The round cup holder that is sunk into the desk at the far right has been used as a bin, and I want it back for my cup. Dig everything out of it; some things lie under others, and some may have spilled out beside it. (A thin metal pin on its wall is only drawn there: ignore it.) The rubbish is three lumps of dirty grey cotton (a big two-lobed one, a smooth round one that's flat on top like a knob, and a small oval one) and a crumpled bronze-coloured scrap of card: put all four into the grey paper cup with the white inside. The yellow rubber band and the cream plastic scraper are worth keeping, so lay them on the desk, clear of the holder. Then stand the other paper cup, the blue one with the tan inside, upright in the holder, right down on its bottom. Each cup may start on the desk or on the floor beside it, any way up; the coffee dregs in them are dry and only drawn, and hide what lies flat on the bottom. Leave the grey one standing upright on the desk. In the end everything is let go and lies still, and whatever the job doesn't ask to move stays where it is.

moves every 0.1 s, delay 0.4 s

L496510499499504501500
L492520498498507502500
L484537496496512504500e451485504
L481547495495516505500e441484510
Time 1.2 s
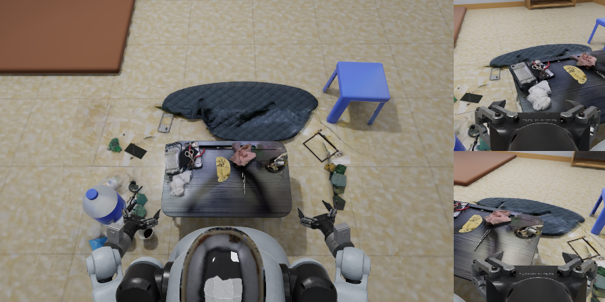C564 R577781330479557579596498528102e570741184 L420785331524559577596500471102e430749188

L476557492493518506500
L476558492493518506500
L475557494494518507500
L476557494494518506500
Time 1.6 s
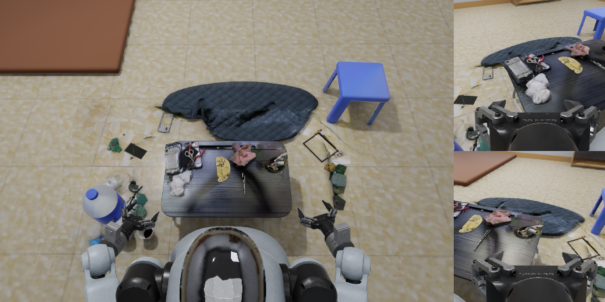C564 R577781330479557579596498528102e570741184 L416796331533563570589503455102e417746191

L476557494494518506500
L476557494494518506500
L476556493493519506500
L475556493493519506500
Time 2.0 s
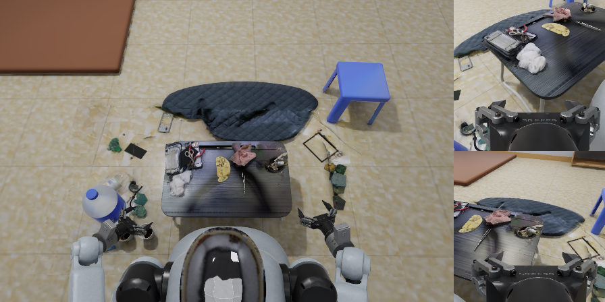C564 R577781330479557579596498528102e570741184 L407818328544571554573507432102e398744202

L475555494494518506500
L476556494494518506500
L477554495494518506500
L477551496494517506500
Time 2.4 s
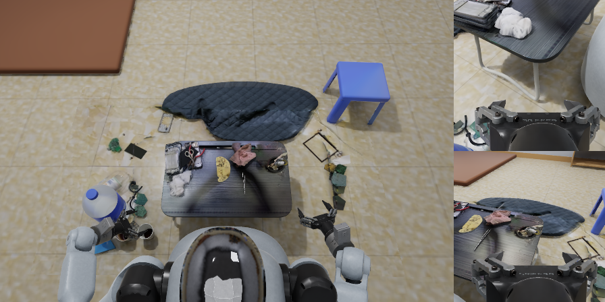C564 R577781330479557579596498528102e570741184 L398840326550579535550506413102e385745219

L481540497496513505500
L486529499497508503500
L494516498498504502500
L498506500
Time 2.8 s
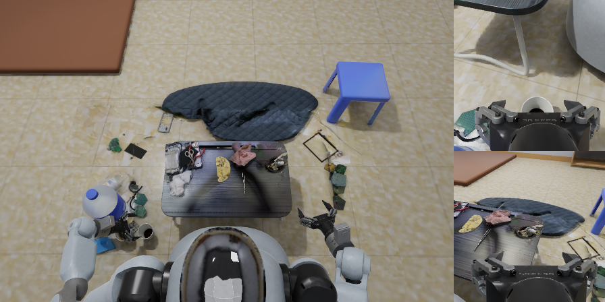C564 R577781330479557579596498528102e570741184 L390861323550585514524502403102e381750237

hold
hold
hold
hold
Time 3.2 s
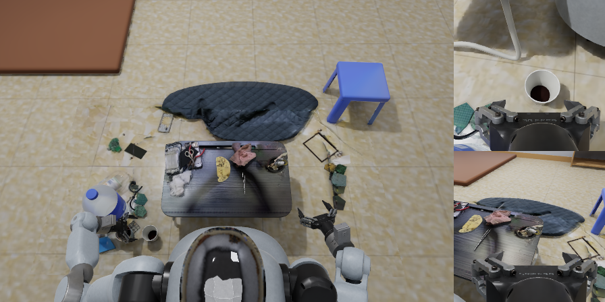C564 R577781330479557579596498528102e570741184 L386869322548587509516501401102e382753246

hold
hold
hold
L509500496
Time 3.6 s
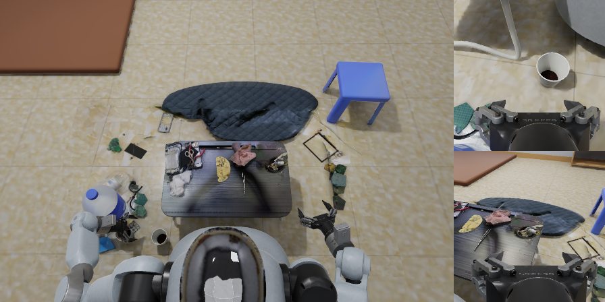C564 R577781330479557579596498528102e570741184 L386869322548587509516501401102e382753246

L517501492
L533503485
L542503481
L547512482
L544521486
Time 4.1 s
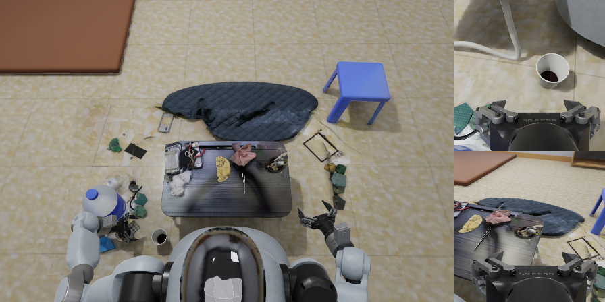C564 R577781330479557579596498528102e570741184 L389869321548587509517501401102e382753243

L534525494
L523524498
L512519503
L509516502
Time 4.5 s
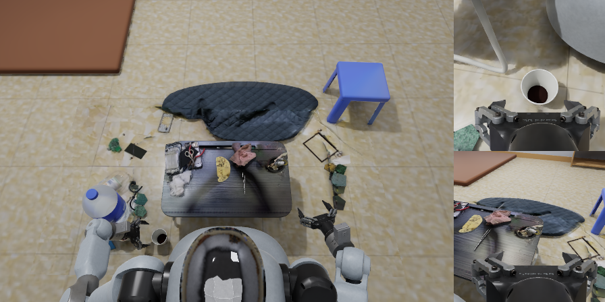C564 R577781330479557579596498528102e570741184 L405874315547588509517501401102e386755237

L504509501500500499495
L501503500500500499495
L499500500500499500490
L500499501500500500490
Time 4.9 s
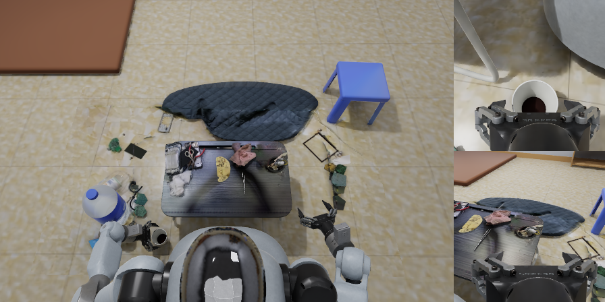C564 R577781330479557579596498528102e570741184 L412883315548587509516501401102e390760238

L500499500500500500490
L500499501500500500490
L500499500500500500490
L500500500500500500490
